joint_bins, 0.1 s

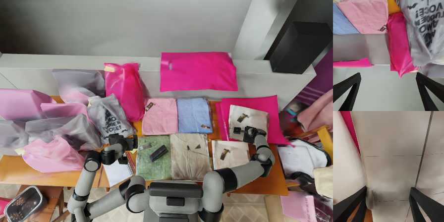R joints -55 57 -70 -53 3 -3 -47, 454 -502 36, 16 -5 -99, 96 -24 17, 61. L joints 50 75 127 -139 13 -66 -75, 277 250 381, 78 -1 -62, -1 100 -2, 89. Camera -100 22 1246, 52 3 -85, 5 -100 -1

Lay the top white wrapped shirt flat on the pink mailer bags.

130 124 133 135 125 125 127 143 128 128 128 128 128 128 128 253
